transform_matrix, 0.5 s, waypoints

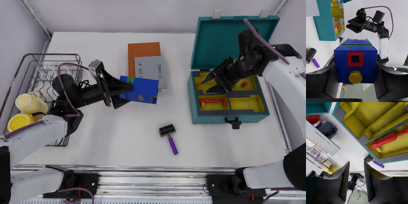R 330 -196 172, 30 32 -90, -66 -60 -44, 31. L 273 75 224, 39 -92 -4, 3 -3 100, 60. Camera -1 0 728, 43 0 -90, 1 -100 0
right matrix: 0.685 -0.664 0.300 0.330 -0.728 -0.605 0.323 -0.196 -0.033 -0.439 -0.898 0.172; gripper: 0.031
left matrix: 0.920 0.032 0.392 0.273 0.393 -0.026 -0.919 0.075 -0.019 0.999 -0.037 0.224; gripper: 0.060

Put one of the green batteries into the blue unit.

right matrix: 0.095 -0.995 0.028 0.377 -0.992 -0.097 -0.078 -0.325 0.081 -0.020 -0.997 0.136
left matrix: 0.919 0.035 0.392 0.273 0.393 -0.027 -0.919 0.075 -0.022 0.999 -0.039 0.224; gripper: 0.040
